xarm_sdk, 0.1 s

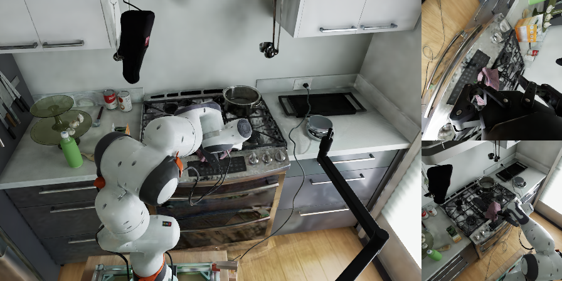R 462 -203 183, 54 43 -73, 50 54 68, 88. Camera -508 -210 1044, 76 -2 -65, -2 -100 0
arm.set_servo_cartesian([461.6, -203.2, 183.3, 136.8, 4.4, 133.1])
arm.set_gripper_position(850)

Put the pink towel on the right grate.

arm.set_servo_cartesian([491.8, -248.3, 173.0, 131.1, 3.7, 127.6])
